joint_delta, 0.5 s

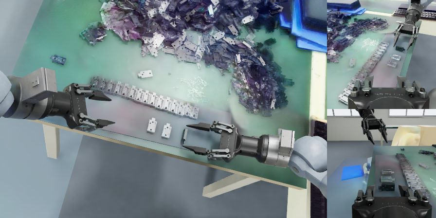R joints -46 36 -23 82 37 21 -39, 392 -105 16, 28 90 -34, 95 -30 0, 53. L joints 33 -37 15 -90 -25 8 55, 437 99 76, 11 -79 -60, -99 -11 -3, 53. Camera 152 201 864, 33 -26 -90, -9 -96 25

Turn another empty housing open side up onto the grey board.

R491380539528599525420501 L356294637518710653595501
